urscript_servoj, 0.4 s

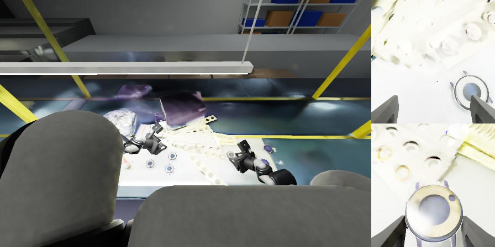R joints 38 42 7 -132 12 28 -23, 417 -191 65, 66 42 -63, 53 -85 -1, 46. L joints -16 61 -44 -100 37 14 -21, 484 192 87, 43 -55 -71, -74 -67 7, 60. Torso joints 706. Base. Camera 63 59 685, 70 1 -72, 0 -100 -1
servoj([0.6651, 0.7408, 0.1183, -2.3104, 0.2157, 0.4964, -0.4083]) # right
rq_move(124) # right
servoj([-0.2847, 1.0651, -0.7610, -1.7526, 0.6388, 0.2379, -0.3663]) # left
rq_move(86) # left
set_torso([0.706])
set_base([0.000, 0.000, 0.0000])

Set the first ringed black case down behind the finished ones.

servoj([0.6305, 0.8390, 0.0826, -2.2943, 0.2111, 0.4221, -0.5159]) # right
rq_move(138) # right
servoj([-0.2433, 1.0785, -0.7636, -1.8100, 0.5158, 0.1650, -0.4640]) # left
rq_move(83) # left
set_base([0.000, 0.000, 0.0005])
